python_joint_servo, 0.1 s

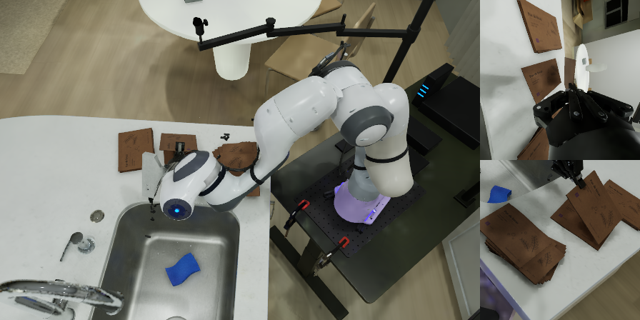R joints -28 18 5 -108 -64 103 -134, 465 -425 126, -39 -77 -51, -41 -36 84, 2. Camera 681 196 1039, -33 -44 -84, -81 59 1
arm.servo_j([-0.480, 0.309, 0.091, -1.883, -1.123, 1.802, -2.340])
arm.gripper.move(0.002)

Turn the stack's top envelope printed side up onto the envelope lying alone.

arm.servo_j([-0.486, 0.367, 0.092, -1.877, -1.162, 1.823, -2.498])
arm.gripper.move(0.000)
